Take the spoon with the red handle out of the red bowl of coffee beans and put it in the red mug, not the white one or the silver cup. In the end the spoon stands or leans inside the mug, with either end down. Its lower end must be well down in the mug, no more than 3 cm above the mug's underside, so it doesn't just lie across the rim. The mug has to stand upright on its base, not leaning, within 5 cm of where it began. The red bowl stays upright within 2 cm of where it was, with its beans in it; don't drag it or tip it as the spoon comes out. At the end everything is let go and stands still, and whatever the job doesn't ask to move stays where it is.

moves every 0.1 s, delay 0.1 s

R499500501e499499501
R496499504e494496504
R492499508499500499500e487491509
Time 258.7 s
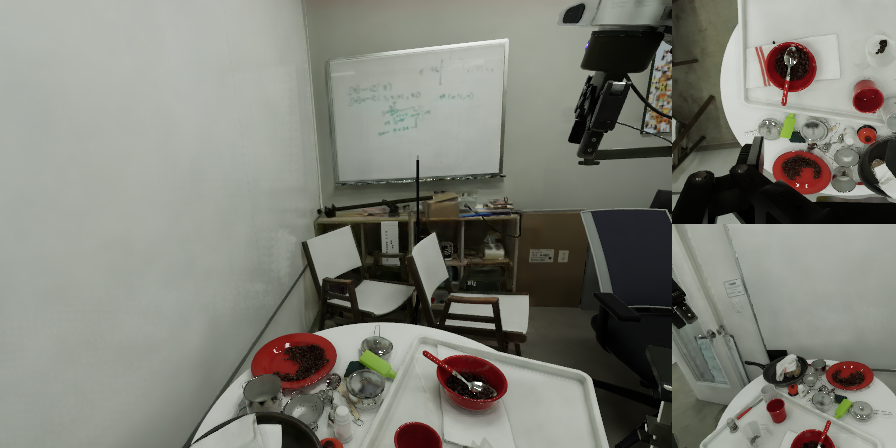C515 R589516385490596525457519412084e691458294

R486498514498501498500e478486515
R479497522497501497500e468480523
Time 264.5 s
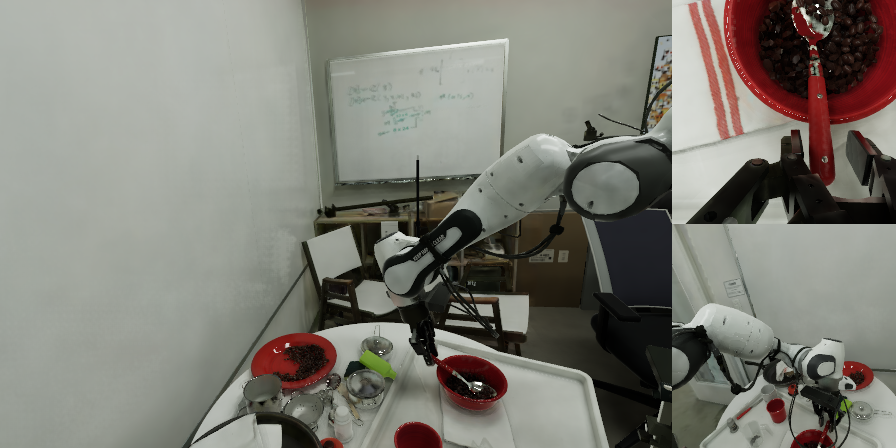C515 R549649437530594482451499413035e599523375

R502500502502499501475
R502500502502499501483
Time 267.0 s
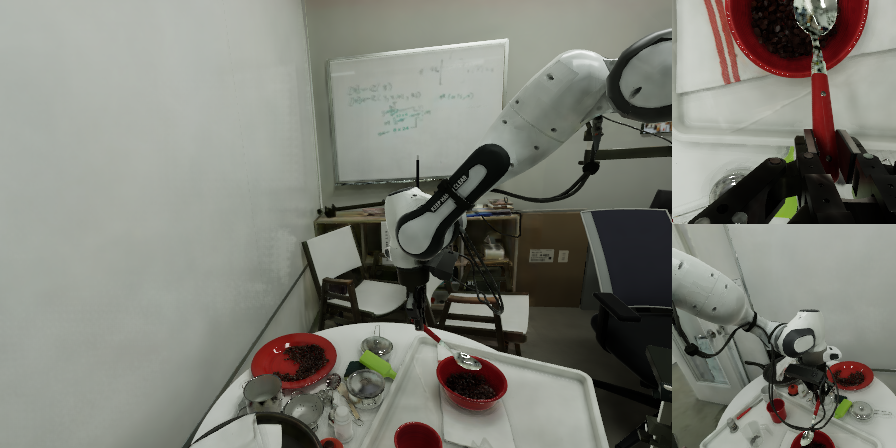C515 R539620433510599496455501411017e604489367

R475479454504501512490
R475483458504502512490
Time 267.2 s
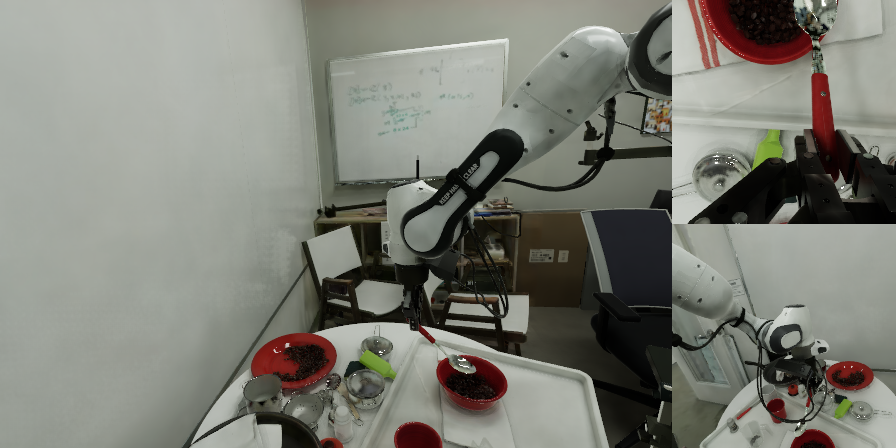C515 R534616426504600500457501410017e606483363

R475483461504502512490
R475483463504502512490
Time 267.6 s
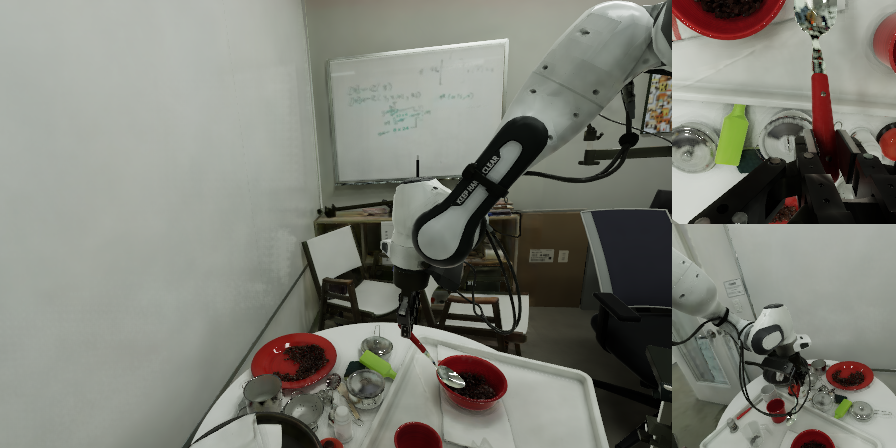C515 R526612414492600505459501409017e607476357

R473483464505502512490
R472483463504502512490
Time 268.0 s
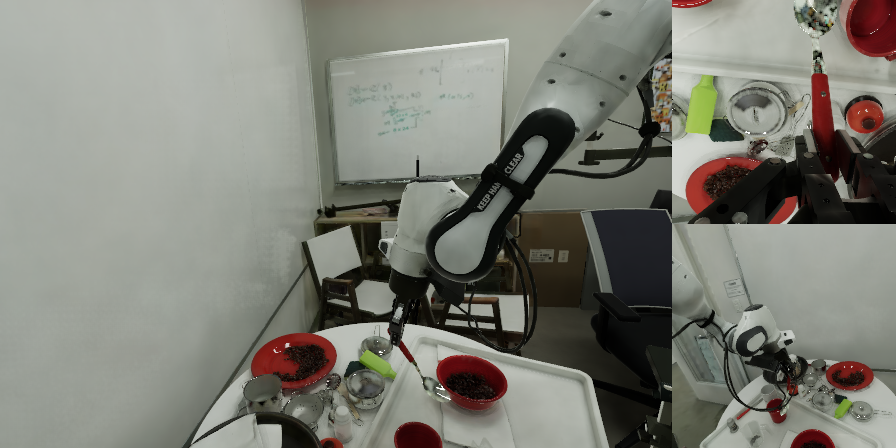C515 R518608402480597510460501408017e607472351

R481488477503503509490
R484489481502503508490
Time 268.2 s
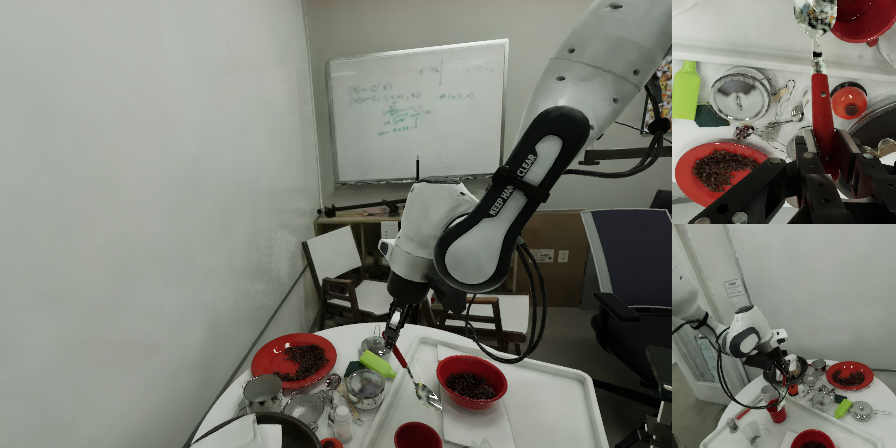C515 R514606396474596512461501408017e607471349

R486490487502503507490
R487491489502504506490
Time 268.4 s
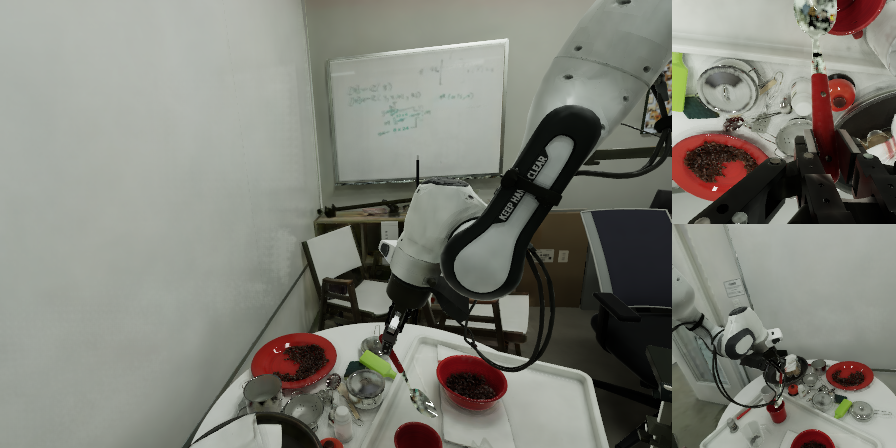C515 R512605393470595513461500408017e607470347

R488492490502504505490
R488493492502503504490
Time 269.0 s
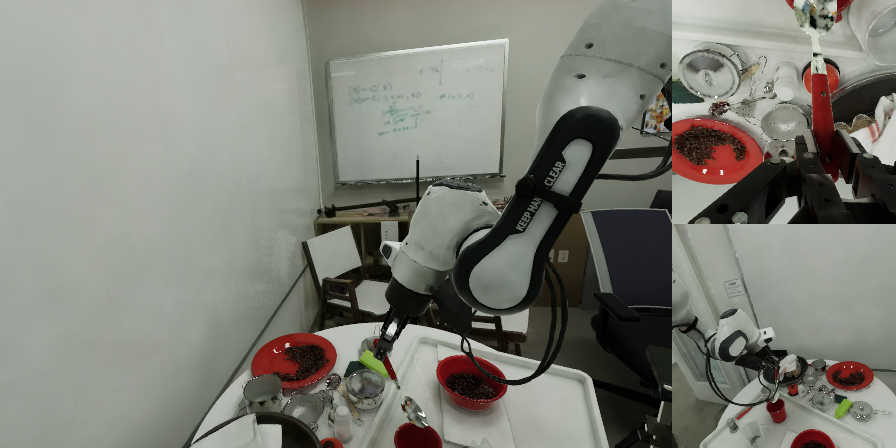C515 R509603387465592515461500408017e606469344

R491495499501503503490
R493495500501503502490
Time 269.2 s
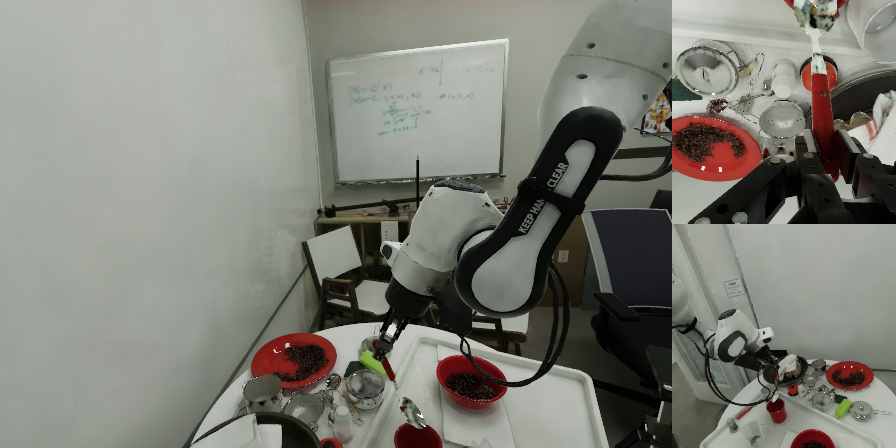C515 R508603386464592516461500408017e606469343

R494496503500503502490
R495496504500503501490
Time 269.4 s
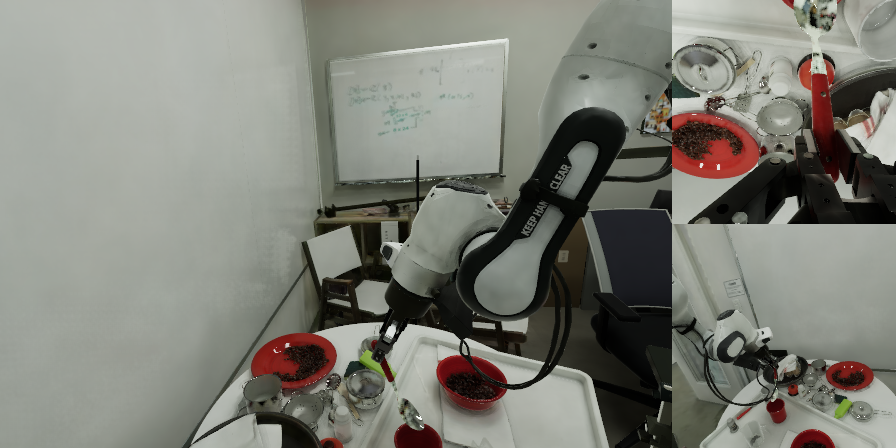C515 R508603385462591516461500408017e605469343

R496496506500504501490
R496496506500504501490
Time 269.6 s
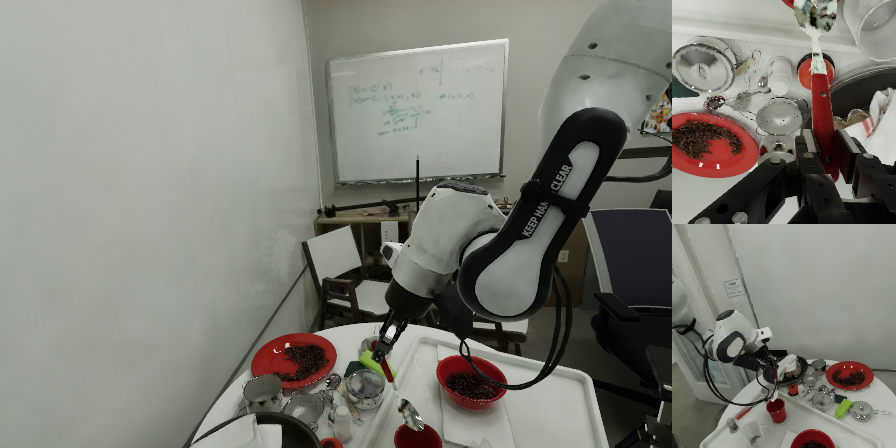C515 R508603385462591516461500408017e605469342

R495496505500503501490
R495497504
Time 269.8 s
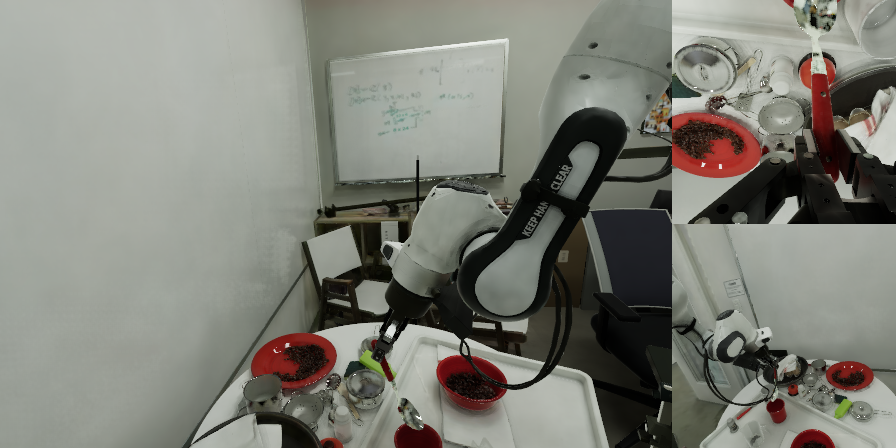C515 R508603385462591517460500408017e605469342

R495498503
R496499502
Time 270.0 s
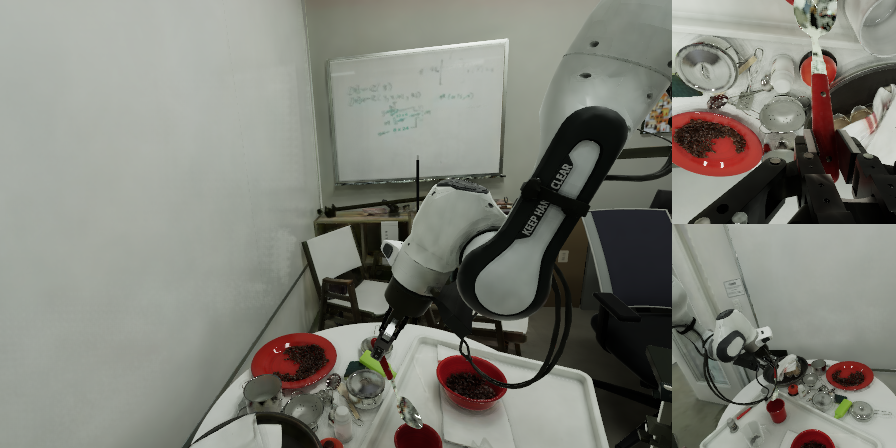C515 R507602385462591517459500409017e605469342

R496500502
R497501501
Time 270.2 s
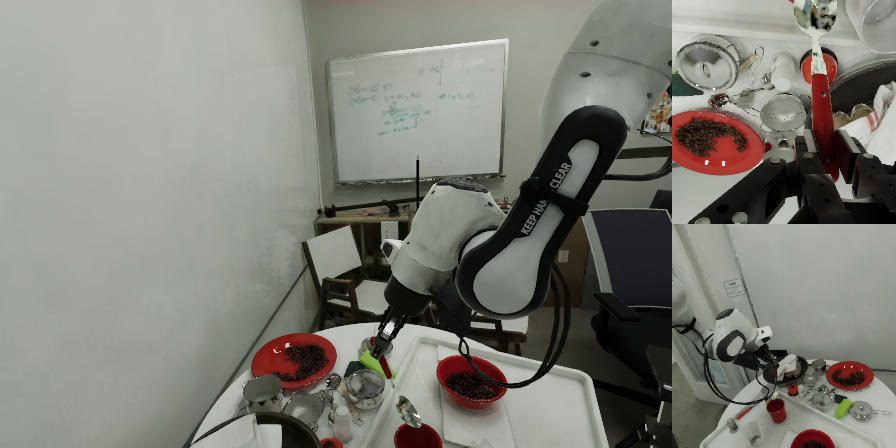C515 R507602386462591517459500409017e605469342

R498502501
R499503501
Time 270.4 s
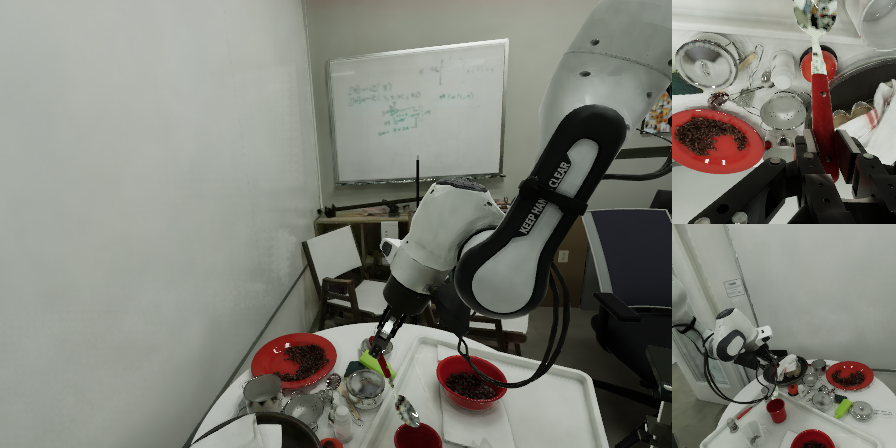C515 R507601386461591517458500409017e605469342

R500503501
R500503500
R500503500
R500503500
R500503500
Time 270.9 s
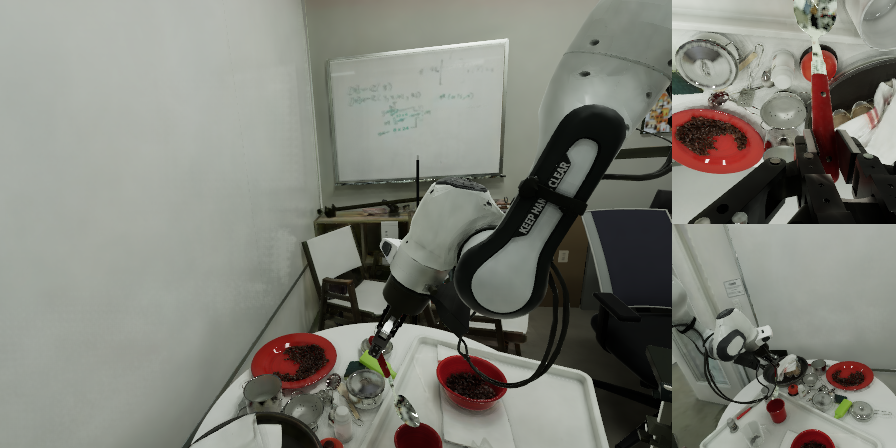C515 R506601386461591517458500409017e605469342

R499502500
hold
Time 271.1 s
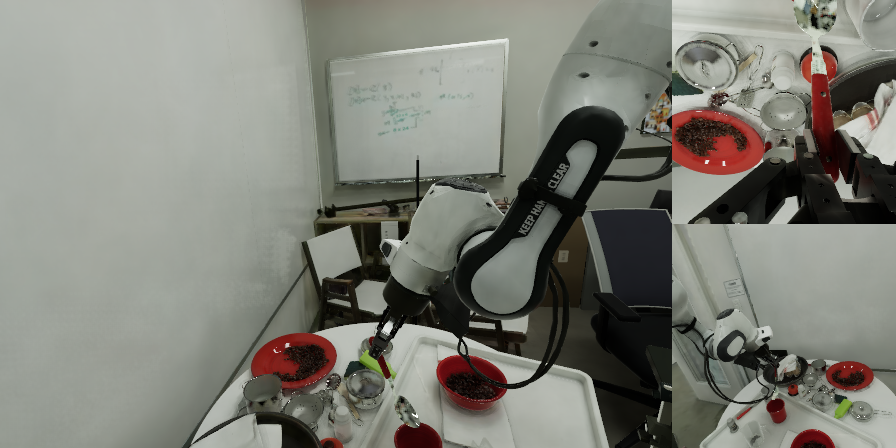C515 R506602386462591517458500409017e605469342

hold
hold
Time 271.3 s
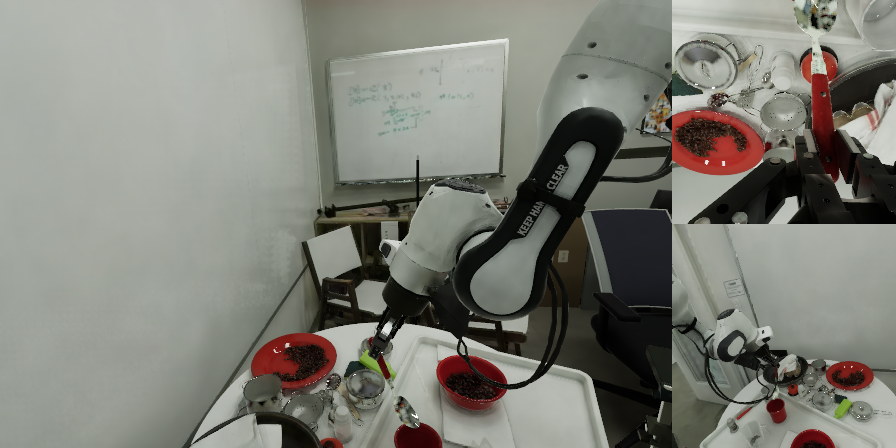C515 R506602386462591517458500409017e605470342

hold
hold
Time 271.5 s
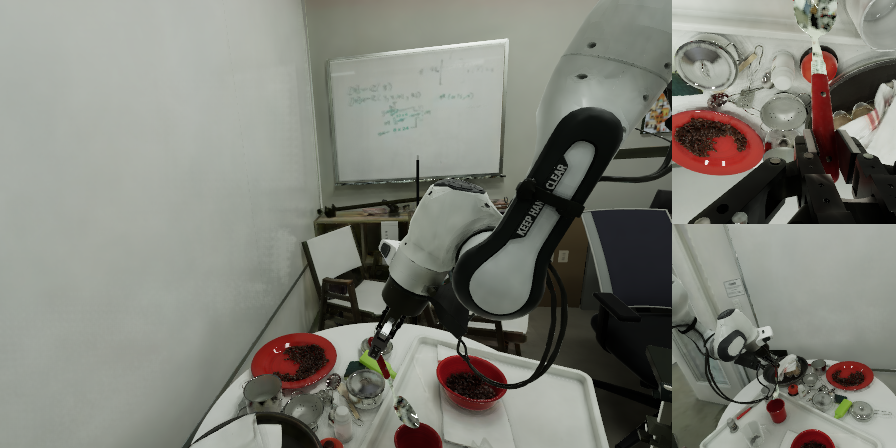C515 R506602386462591517458500409017e605470342

hold
R503515499
R505529498
R506534497
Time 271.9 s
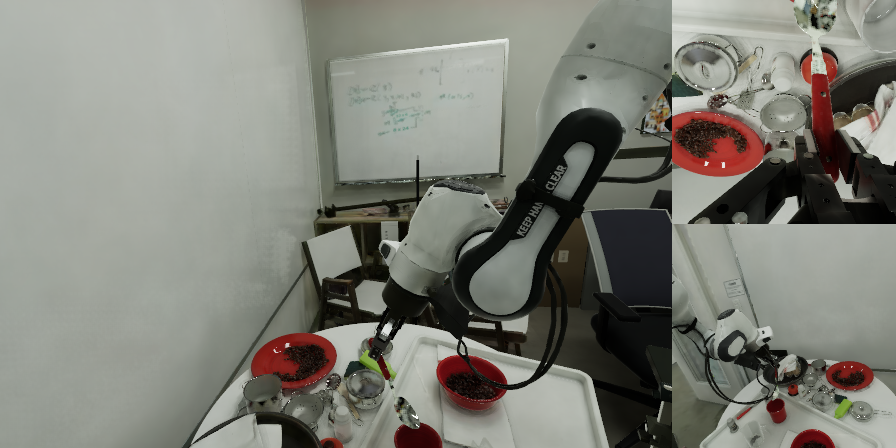C515 R507603386463591517458500409017e604470342

R505541498
R503541499
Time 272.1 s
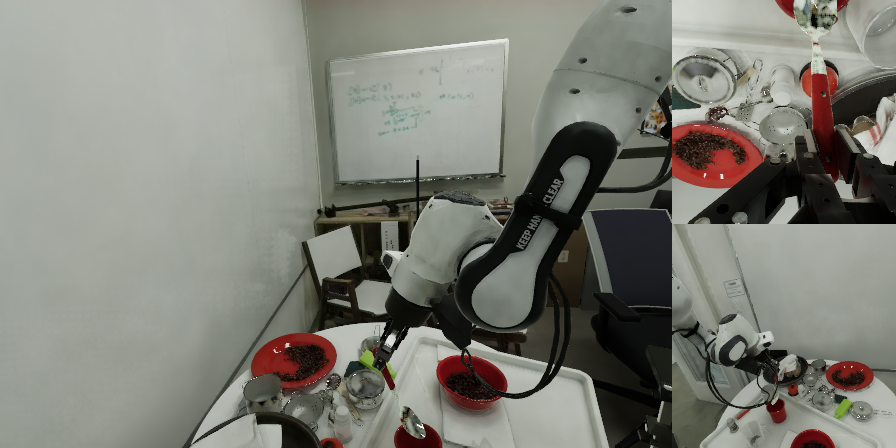C515 R508609385464592516458500409017e602473343

R502538500
R501533501502500503490
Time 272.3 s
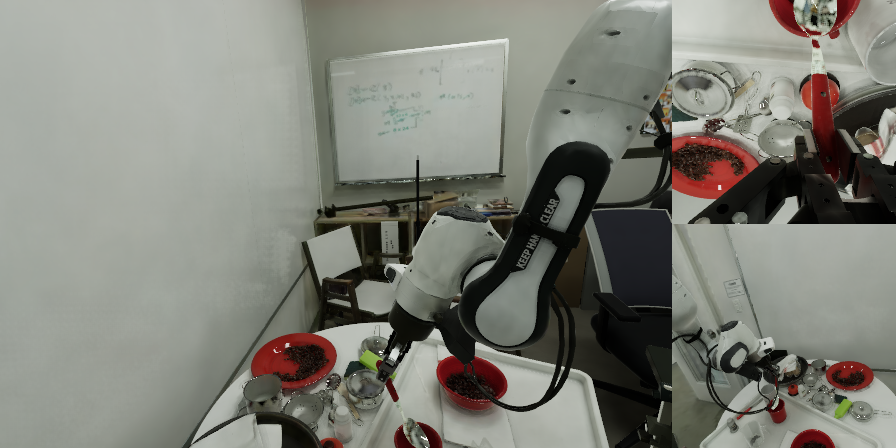C515 R510615384464592516458499409017e600476344

R499527501502500503490
R498521502502500503490
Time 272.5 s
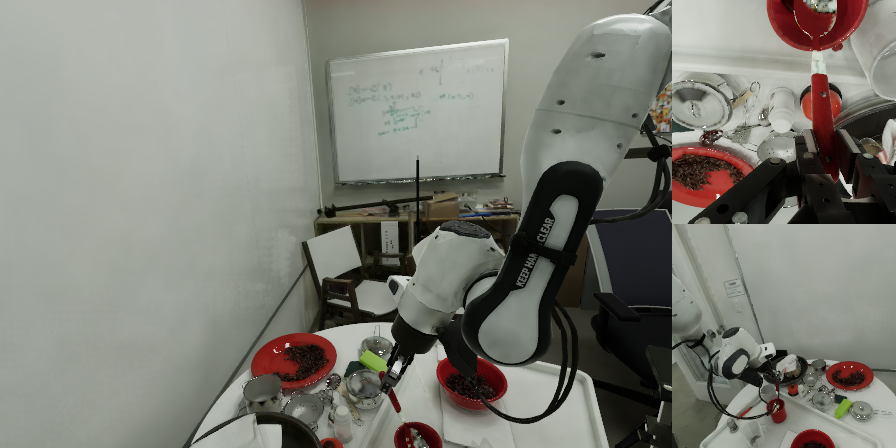C515 R511621384464592516458499409017e597479345

R498516502502500503490
R497510502502500503490
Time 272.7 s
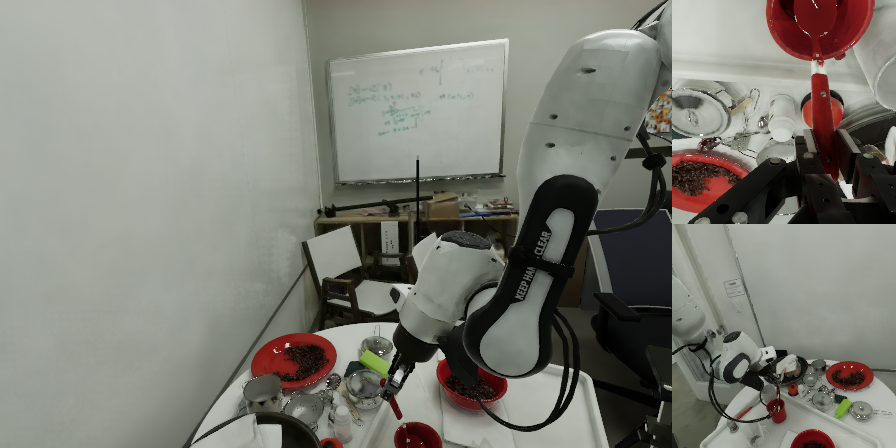C515 R511624384464592516458500409017e596482346

R498508502501500503490
R498507501
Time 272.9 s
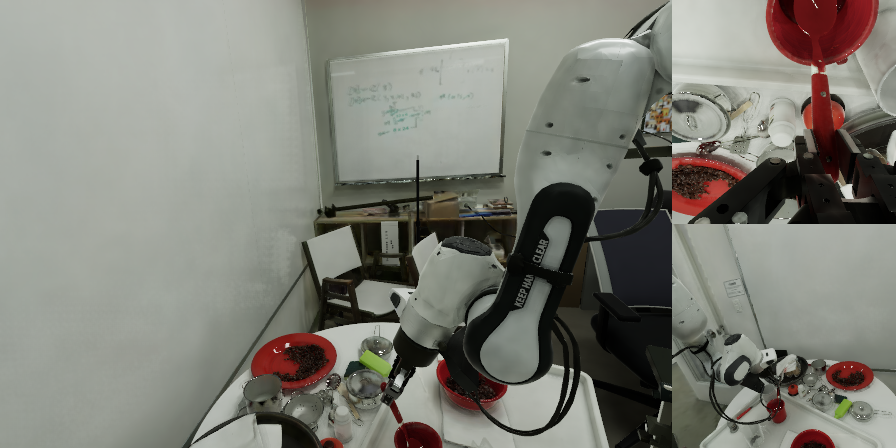C515 R511626384464592516458500409017e595483346

R498507501
R499508501501500503490
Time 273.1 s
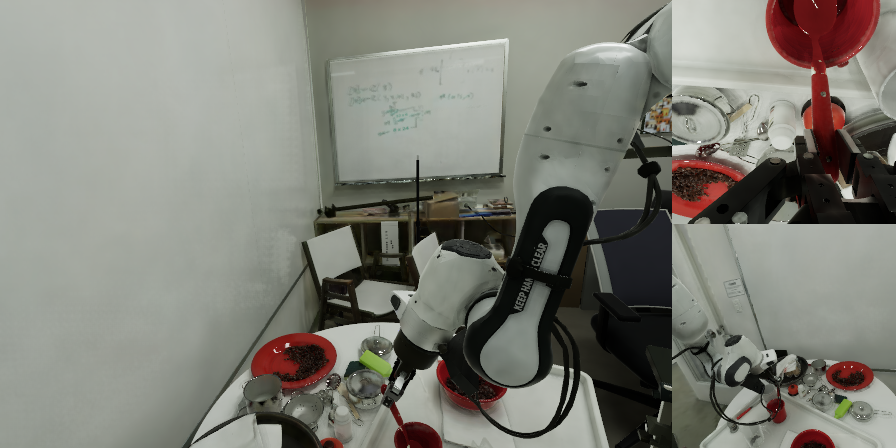C515 R511627384464592516458500409017e594484346

R499509501501500503490
R498506501501500503490
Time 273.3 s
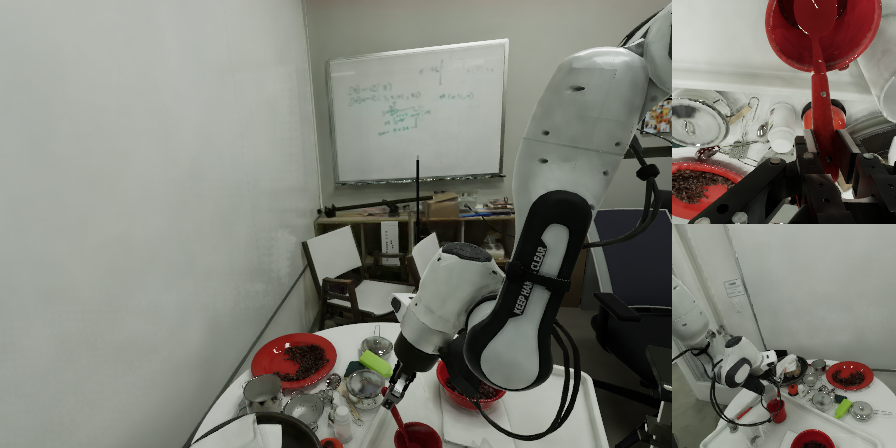C515 R512629384464592516458500409017e594485347

R498503502501500503490
R497501502502500503490
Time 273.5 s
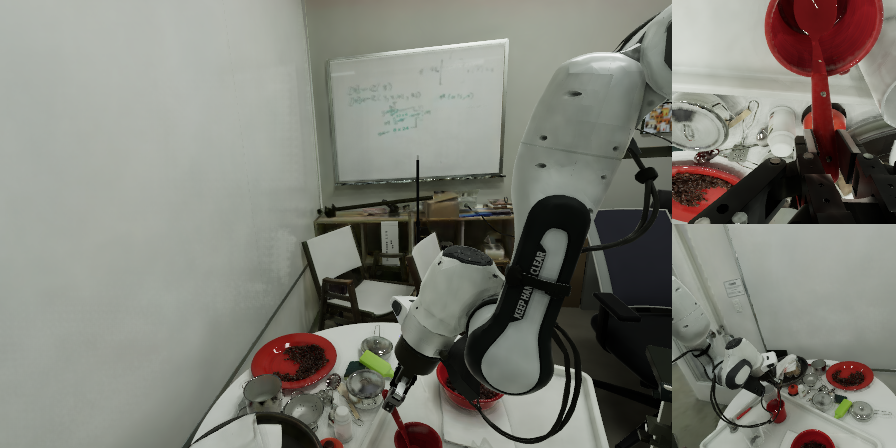C515 R512630383464592516458500409017e593486347

R497499502502500503490
R498499502501500503490
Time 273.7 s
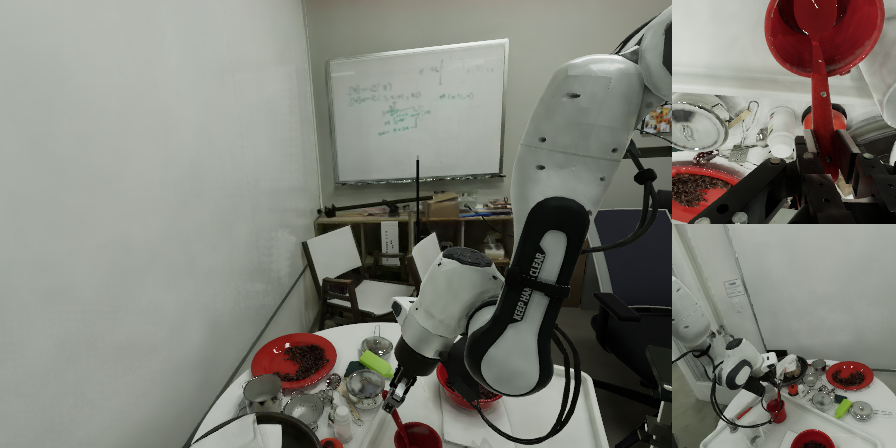C515 R512630384464592516458500409017e593486347

R498499502
R499499501
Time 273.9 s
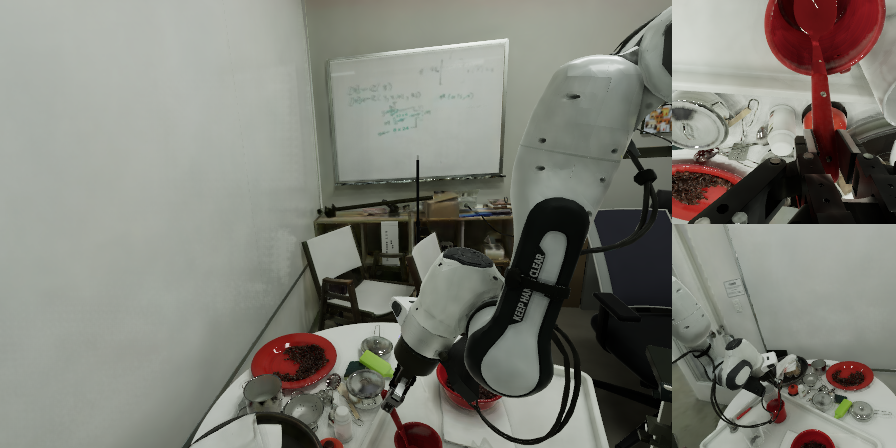C515 R511630384463592517458500409017e593486347

hold
hold
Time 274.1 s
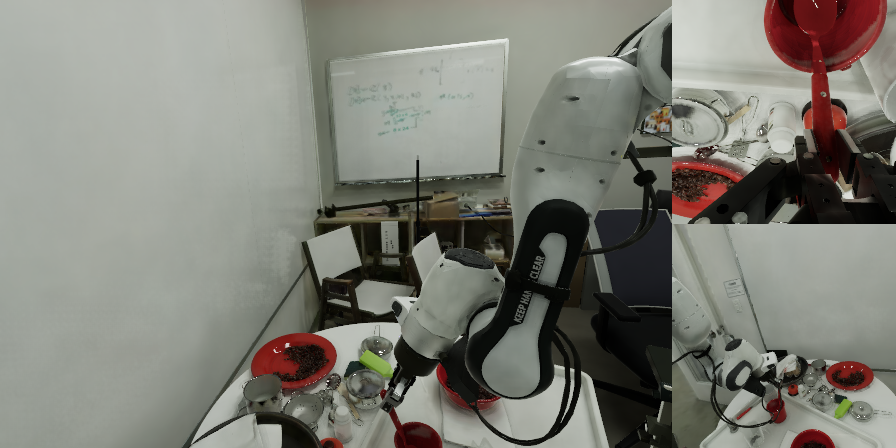C515 R511630384462591517458500409017e593486347

hold
hold
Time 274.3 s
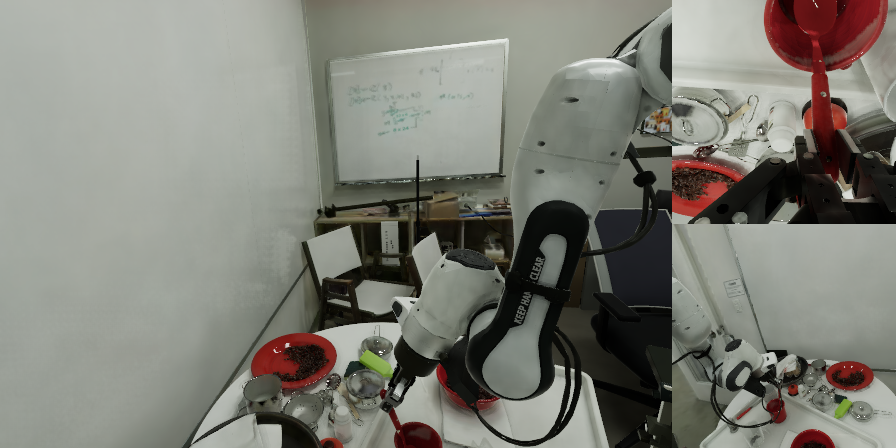C515 R511630384462591517458500409016e592487347

hold
hold
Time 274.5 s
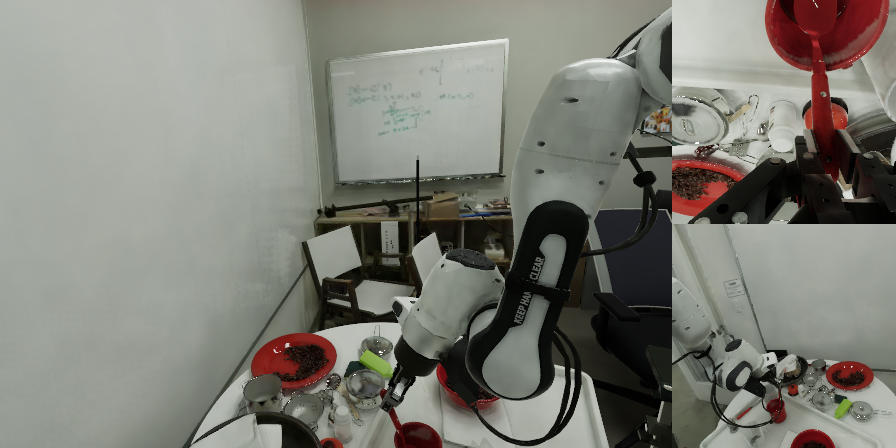C515 R511630384462591517458500409016e592487347

R501499498
R501499498
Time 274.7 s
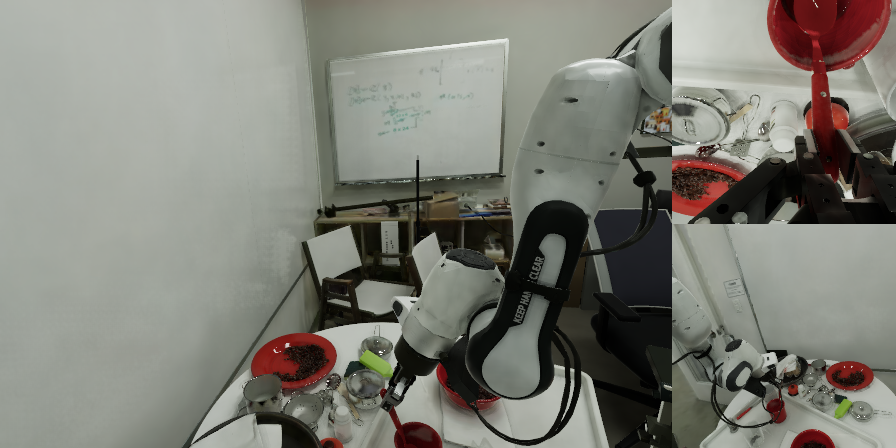C515 R511630384462591517458500409016e593487347

R501499498
hold
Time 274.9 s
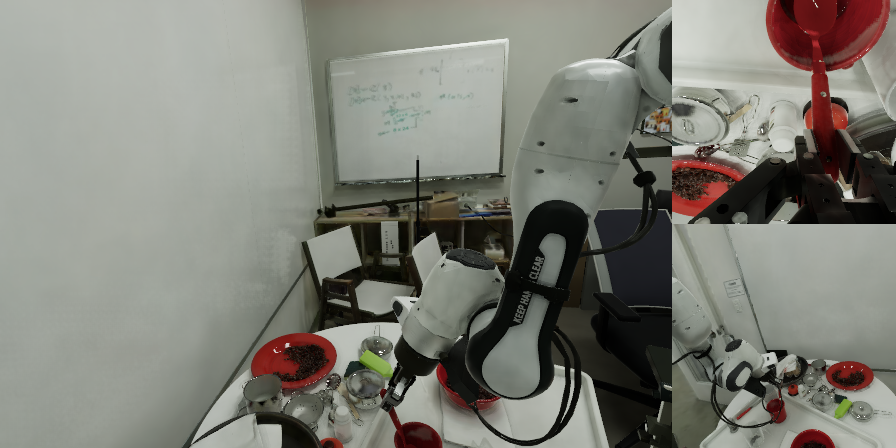C515 R511630384462591517458500409016e593487347

hold
hold
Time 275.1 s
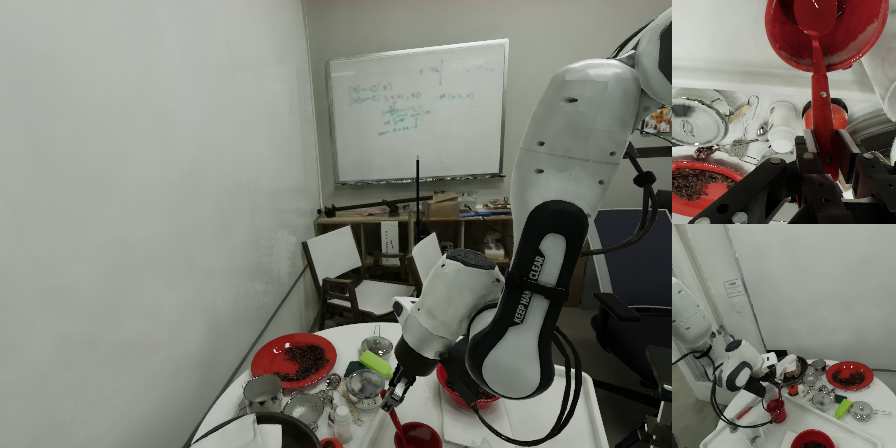C515 R511630384462591517458499409016e593487348

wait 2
R500499500500500500540
R500498500500500500540
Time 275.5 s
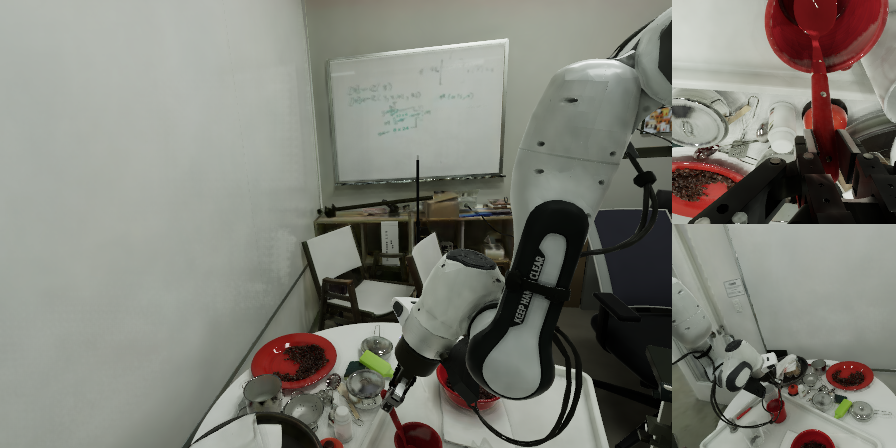C515 R511630384462591517458499409017e593487348

R500498500500500500540
R500498500500500500540
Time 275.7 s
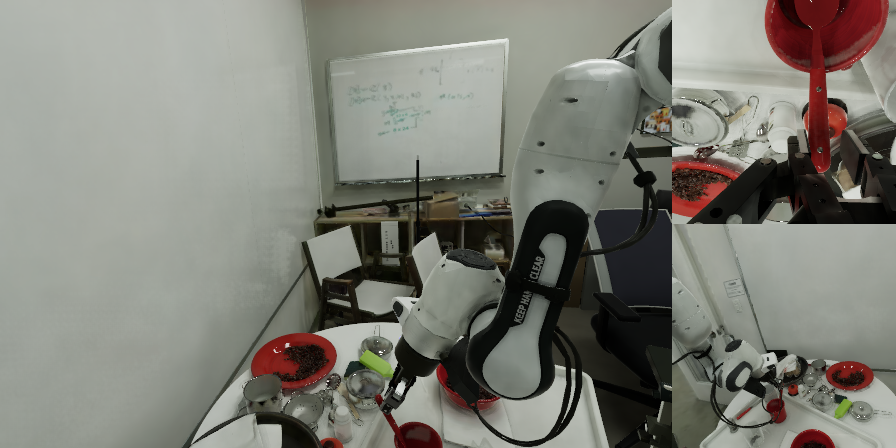C515 R511630384462591517458499409031e593487348

R503487498500500500540
R505477497500500500540
